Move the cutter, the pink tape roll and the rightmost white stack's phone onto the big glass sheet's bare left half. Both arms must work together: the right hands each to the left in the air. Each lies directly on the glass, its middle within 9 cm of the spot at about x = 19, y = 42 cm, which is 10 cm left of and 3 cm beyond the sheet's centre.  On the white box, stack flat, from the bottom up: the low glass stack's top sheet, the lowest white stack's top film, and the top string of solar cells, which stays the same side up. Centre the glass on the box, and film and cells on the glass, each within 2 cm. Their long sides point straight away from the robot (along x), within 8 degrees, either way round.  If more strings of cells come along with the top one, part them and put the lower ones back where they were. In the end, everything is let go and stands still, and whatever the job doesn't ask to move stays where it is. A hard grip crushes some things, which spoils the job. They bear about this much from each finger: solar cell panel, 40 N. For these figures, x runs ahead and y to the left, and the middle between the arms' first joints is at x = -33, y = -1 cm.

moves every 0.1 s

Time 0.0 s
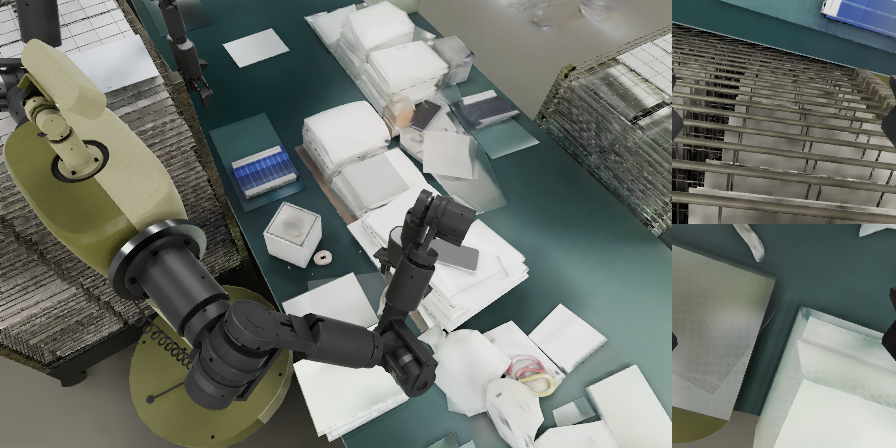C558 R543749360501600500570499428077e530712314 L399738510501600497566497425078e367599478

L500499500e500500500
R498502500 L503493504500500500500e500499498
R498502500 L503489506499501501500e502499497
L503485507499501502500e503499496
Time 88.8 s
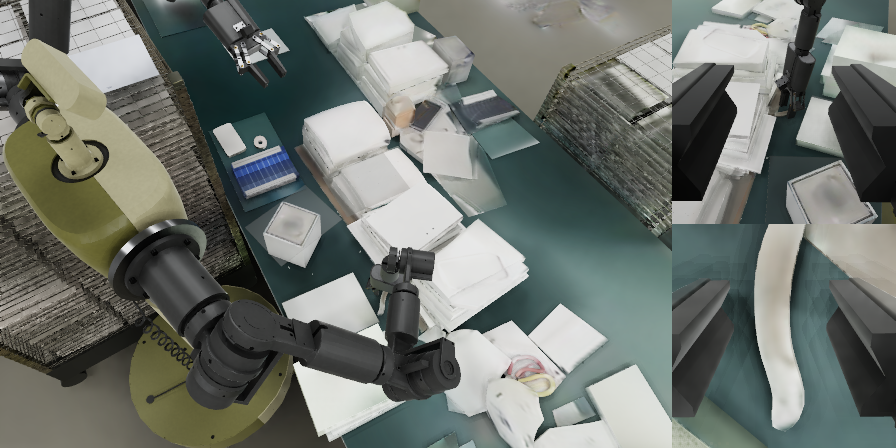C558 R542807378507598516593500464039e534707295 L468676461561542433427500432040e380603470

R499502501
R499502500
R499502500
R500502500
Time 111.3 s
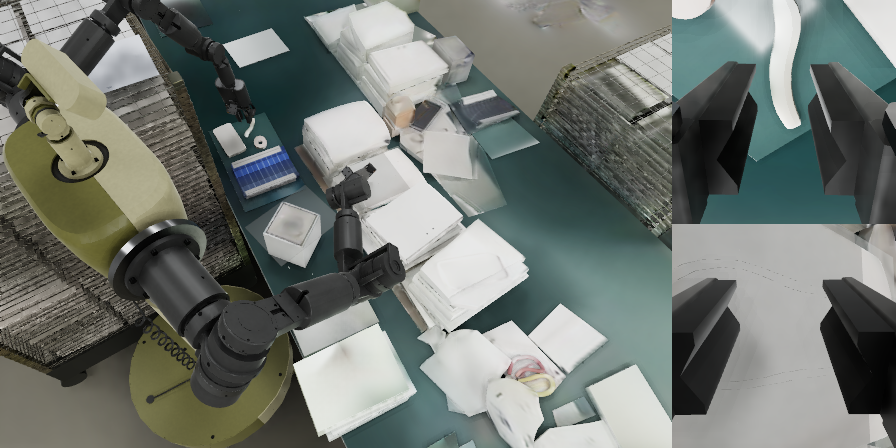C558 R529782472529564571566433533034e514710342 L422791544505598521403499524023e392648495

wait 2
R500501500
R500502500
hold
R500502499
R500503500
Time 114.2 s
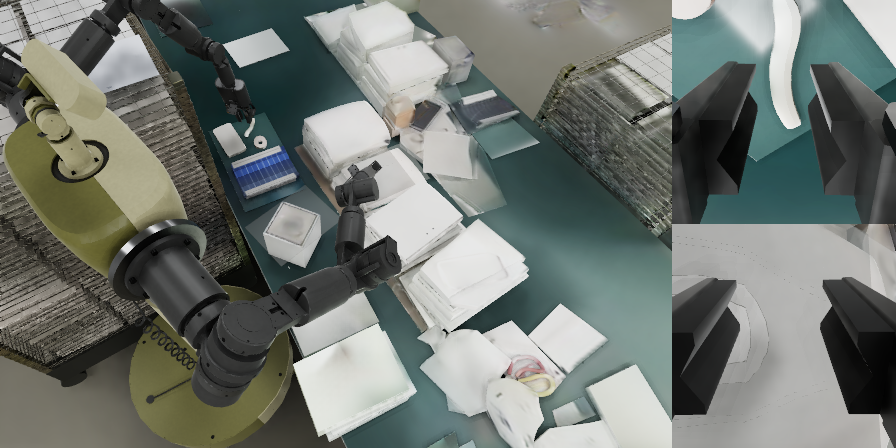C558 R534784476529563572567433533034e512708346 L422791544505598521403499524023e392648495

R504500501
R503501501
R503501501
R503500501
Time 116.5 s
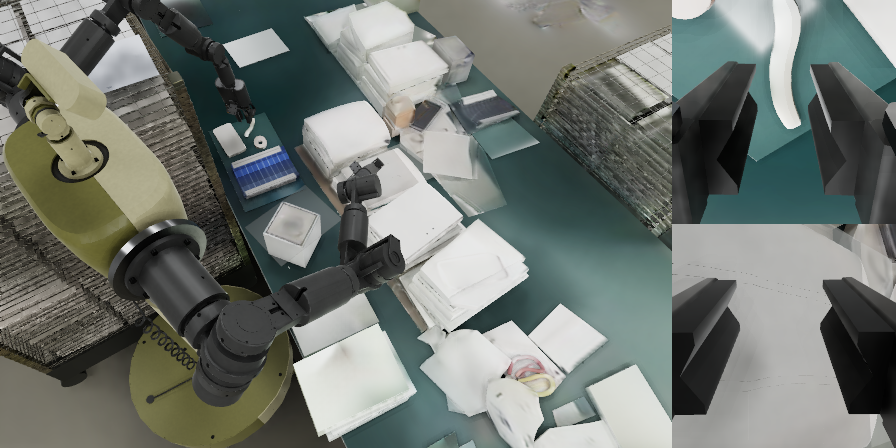C558 R535781476529564571567433533034e513707346 L422791544505598521403499524023e392648495

R489496493
R489496493
R489496493
R489496493
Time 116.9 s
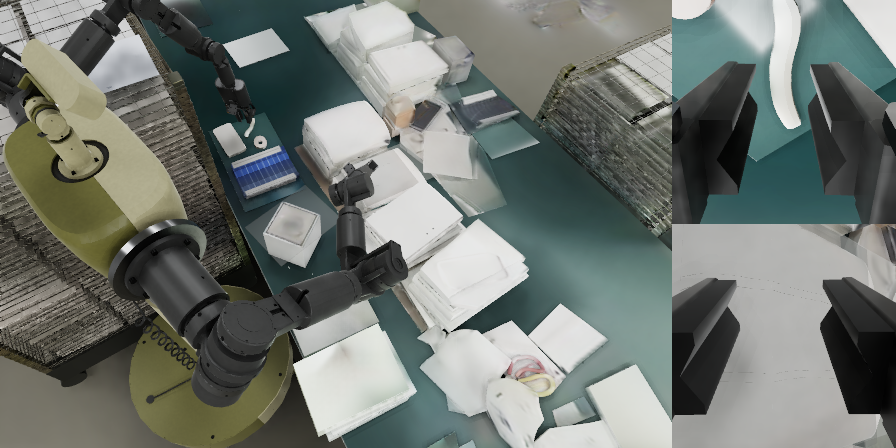C558 R530779473529564571566433533034e515709343 L422791544505598521403499524023e392648495

R492498495
R492499495499500501500
R489499494499500502500
R487499493499500502500
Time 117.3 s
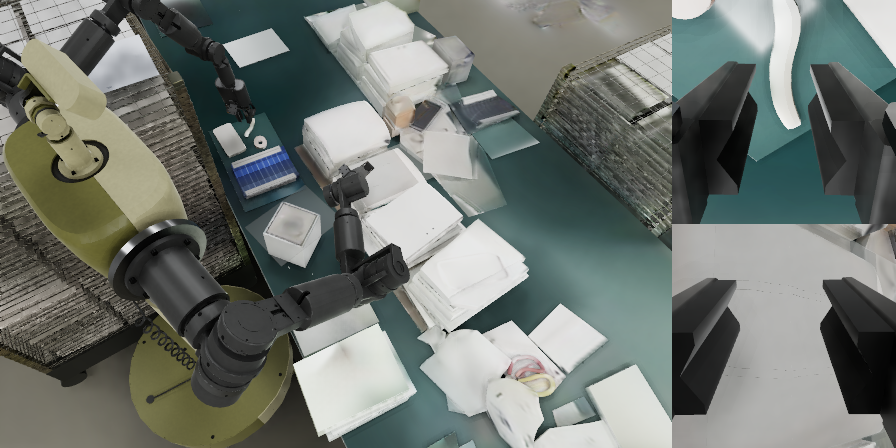C558 R526778470528565571567434534034e516709341 L422791544505598521403499524023e392648495

R487500492498501502500
R487499493498501502500
R488499493498500502500
R489499494499500502500
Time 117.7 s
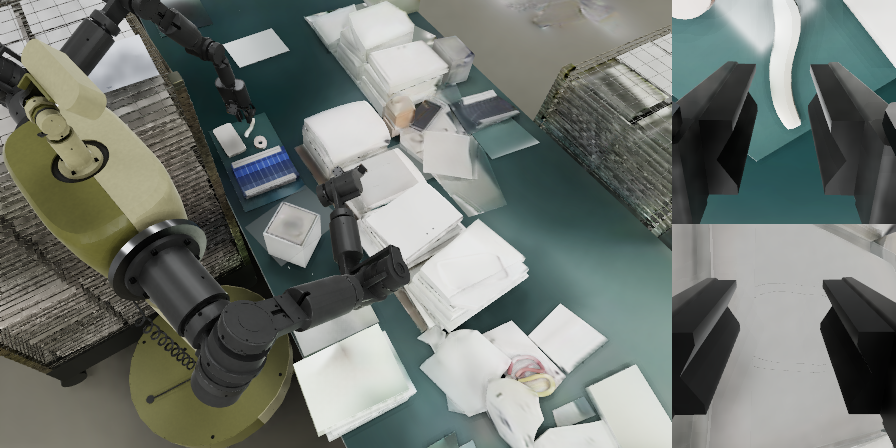C558 R520778467527568568569437535034e516710340 L422791544505598521403499524023e392648495

R491499495499500502500
R491500495498500502500
R491501495498501503500
R492501496498501503500
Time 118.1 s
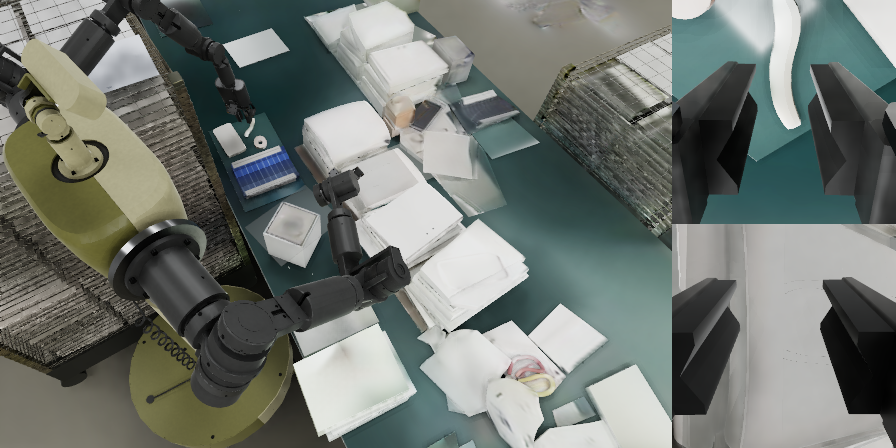C558 R517779464525571566572441537034e516710340 L422791544505598521403499524023e392648495

R493501497
R493501497499500502500
R493500497499500502500
R494500497499500502500
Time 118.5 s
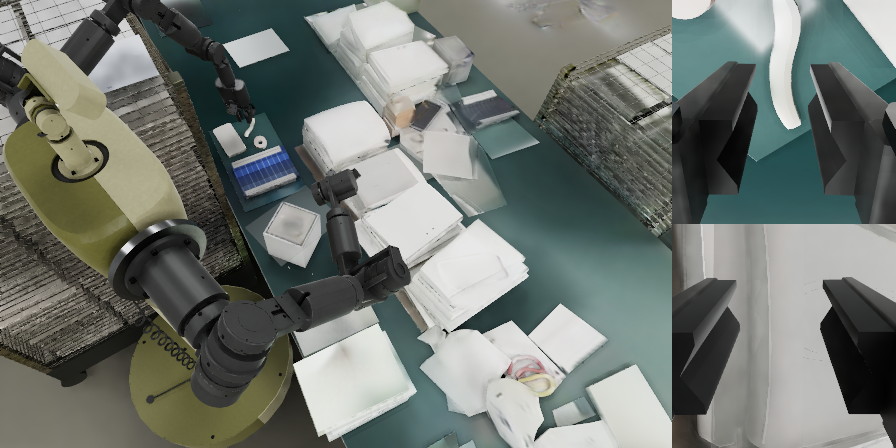C558 R514779463523573565573443538034e516710340 L422791544505598521403499524023e392648495

R495501497499500502500
R496501498499501502500
R496500498
R496500498499500501500
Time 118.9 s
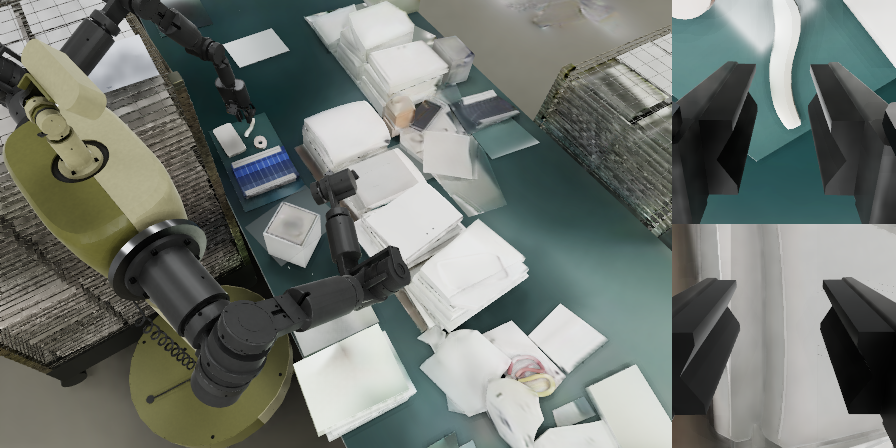C558 R513780462522574564575445538034e516710340 L422791544505598521403499524023e392648495

R496500499
R497500499499500501500
R497500499
R497500499
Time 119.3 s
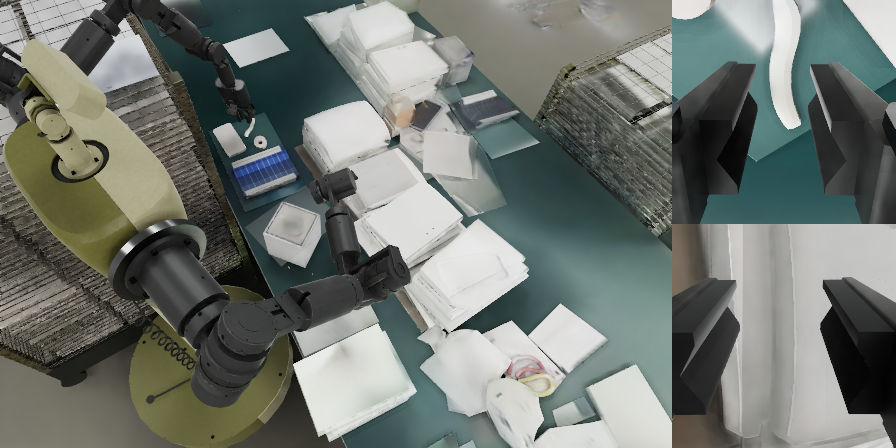C558 R512780461521575562575447539034e516710340 L422791544505598521403499524023e392648495

R498500499499500501500
R498500499
R497500499
R497500499500500501500
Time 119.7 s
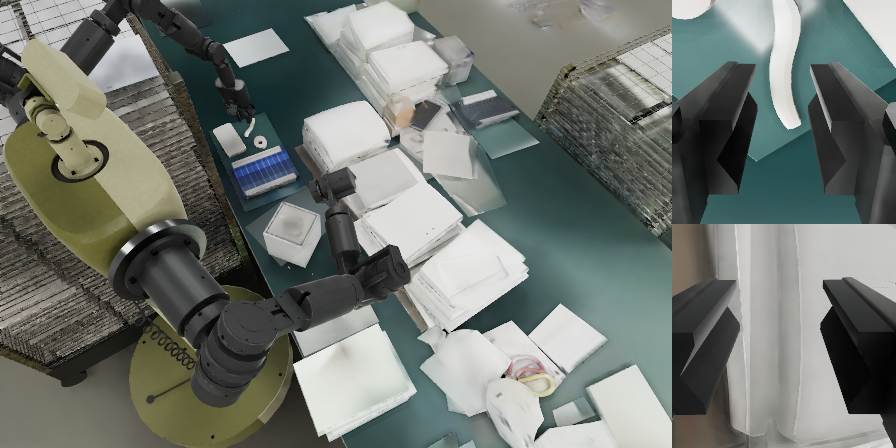C558 R511780461520576562576448539034e516710340 L422791544505598521403499524023e392648495

R498500499
R498500499500501501500
R497500499
R497500500499500501500
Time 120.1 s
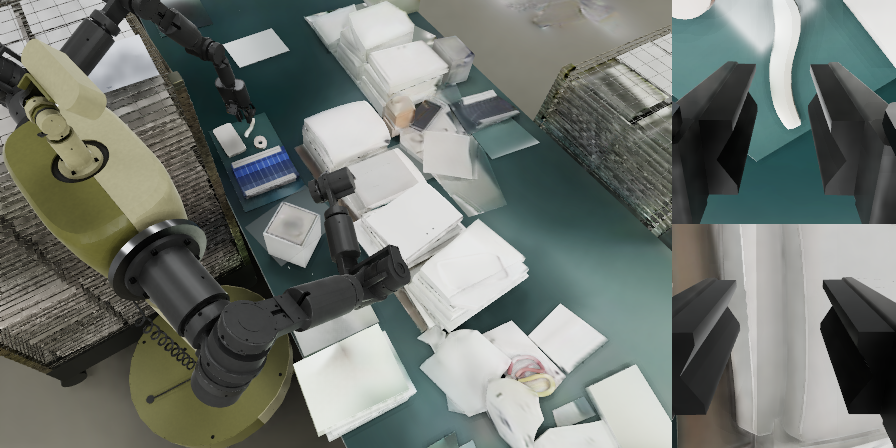C558 R510780460520576562576448539034e516710340 L422791544505598521403499524023e392648495

R498500500
hold
hold
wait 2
R501505506e496501504
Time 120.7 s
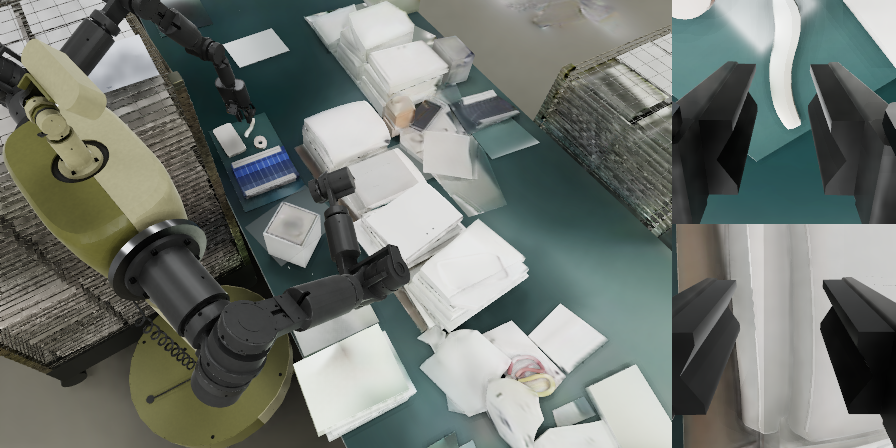C558 R510781460520577561577449539034e515710341 L422791544505598521403499524023e392648495

R504518518e486502513
R504528523e479503519
R500523518e481503515
R499510508e491501507
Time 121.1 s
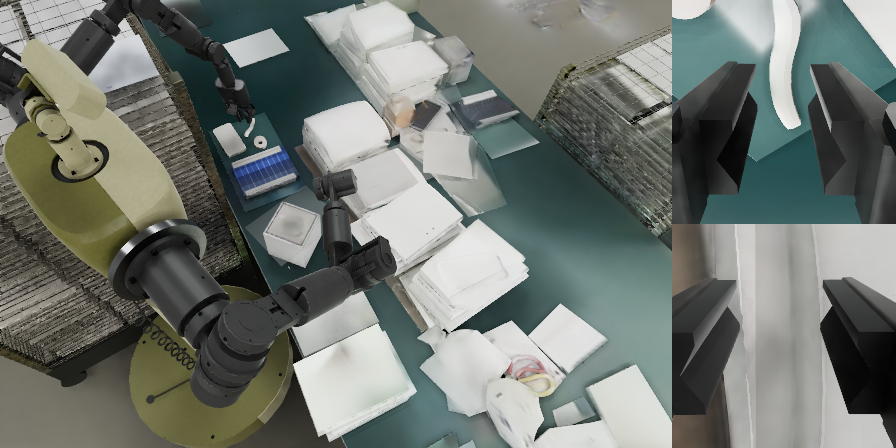C558 R511789467520577560577449539034e509710347 L422791544505598521403499524023e392648495

R498502502
R500500500
hold
hold
R499500500500500500465
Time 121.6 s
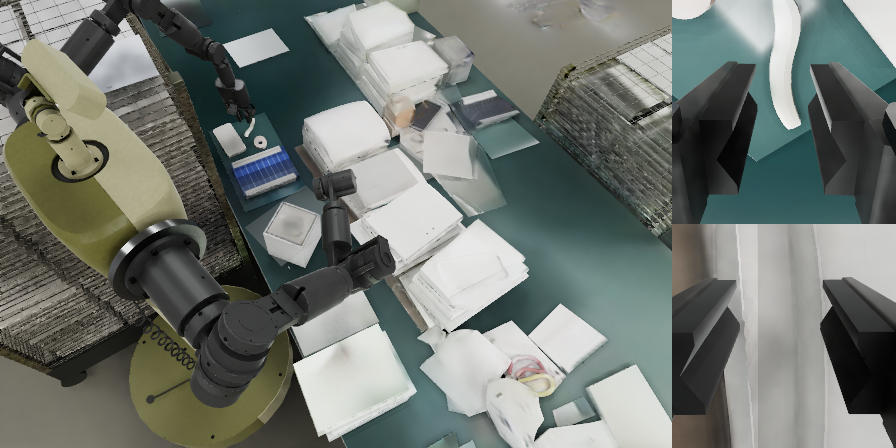C558 R511790468520577561577450539029e509710347 L422791544505598521403499524023e392648495

R500500500500500500465
R500500500500500500476
R500500500500500500490
R500500500500500500490
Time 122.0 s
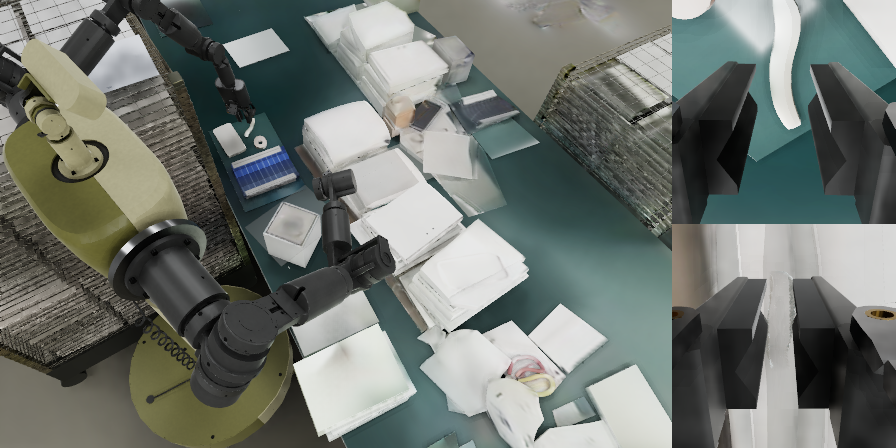C558 R511790468520577561577450539010e509710347 L422791544505598521403499524023e392648495

R500500500500500500490
R500478500
R500456500
R500448501
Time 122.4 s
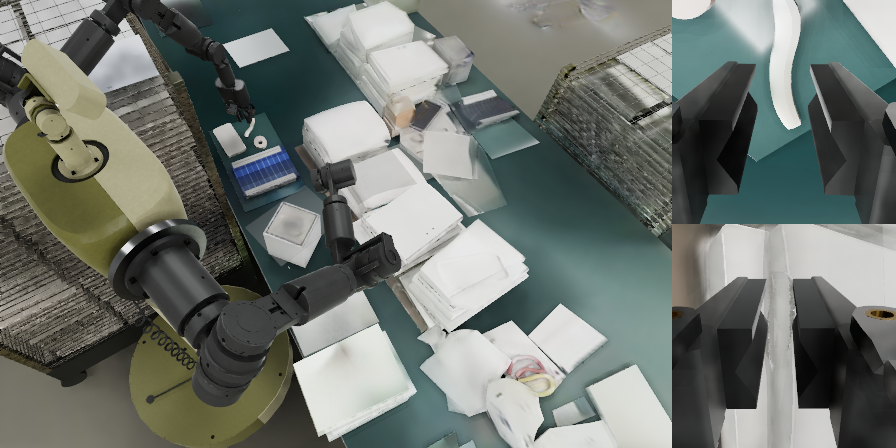C558 R510778468519577561577450540010e512707347 L422791544505598521403499524023e392648495

R500450499
R498450497
R496451494
R496457494502499497490
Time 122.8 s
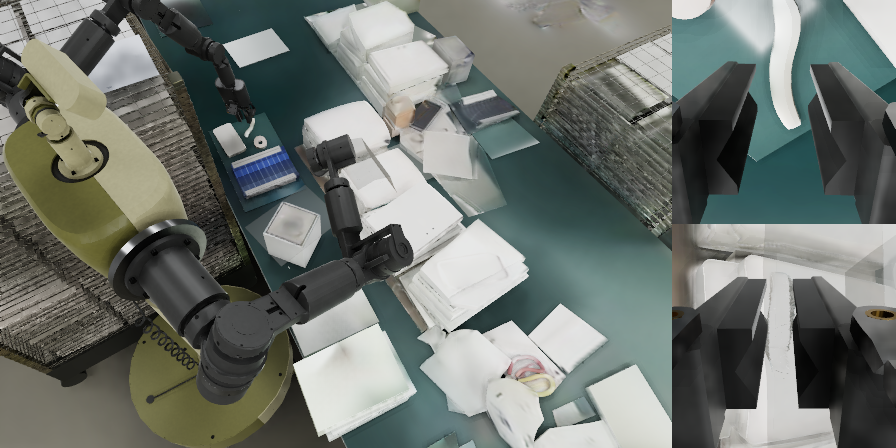C558 R508757466519576562576449539010e518699348 L422791544505598521403499524023e392648495

R496464494504497495490
R497475495506495491490
R499482496508493488490
R499485497508493487490
